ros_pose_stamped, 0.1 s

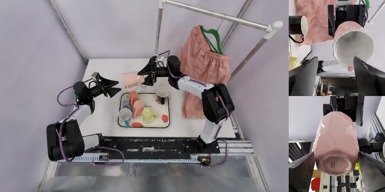R 324 58 290, -1 100 -2, -4 -2 -100, 75. L 294 189 254, 56 -83 -1, 4 1 100, 59. Camera -112 16 856, 49 3 -87, 1 -100 -3
right_pose: {position: {x: 0.3243, y: 0.0577, z: 0.2902}, orientation: {x: -0.712, y: 0.010, z: 0.018, w: 0.701}}
right_gripper: {position: 0.0748}
left_pose: {position: {x: 0.2945, y: 0.1891, z: 0.2542}, orientation: {x: 0.677, y: 0.219, z: 0.192, w: 0.676}}
left_gripper: {position: 0.0595}

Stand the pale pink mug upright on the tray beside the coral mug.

right_pose: {position: {x: 0.3263, y: 0.0576, z: 0.2924}, orientation: {x: -0.709, y: 0.007, z: 0.009, w: 0.705}}
right_gripper: {position: 0.0338}
left_pose: {position: {x: 0.2935, y: 0.1899, z: 0.2562}, orientation: {x: 0.677, y: 0.210, z: 0.202, w: 0.676}}
left_gripper: {position: 0.0596}
